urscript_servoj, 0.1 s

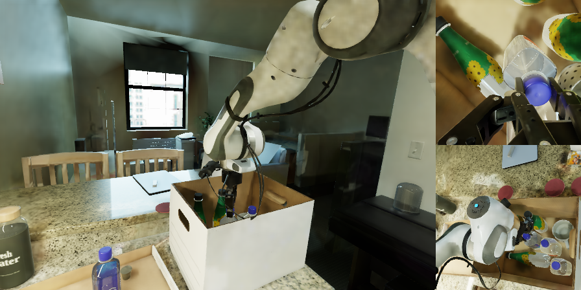R joints 43 28 -35 -118 25 139 123, 575 88 170, -1 0 -100, 77 -64 0, 31. Camera -7 479 549, 86 -48 -19, -48 -87 4
servoj([0.7495, 0.4891, -0.6056, -2.0680, 0.4367, 2.4269, 2.1414])
rq_move(166)

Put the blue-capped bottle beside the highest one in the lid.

servoj([0.7626, 0.4676, -0.6190, -2.0721, 0.4185, 2.4117, 2.1554])
rq_move(255)
